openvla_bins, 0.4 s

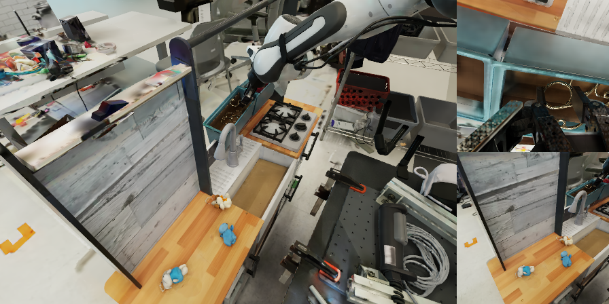R 59 -200 917, -35 49 80, -29 75 -59, 34. Camera 800, 0 -70 -71

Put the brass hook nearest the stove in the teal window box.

128 128 128 128 128 128 1
